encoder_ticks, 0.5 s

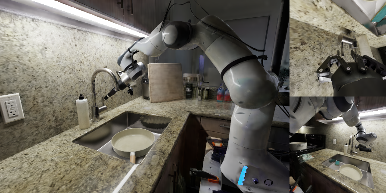R joints -18 40 -3 -85 72 137 -100, 799 -185 145, 65 41 -63, -51 86 3, 52. Camera 122 563 384, 43 -87 -23, -90 -44 -1
1838,2501,2016,1076,2871,3602,906,52

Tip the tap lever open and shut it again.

1856,2557,2009,1150,2846,3607,963,48
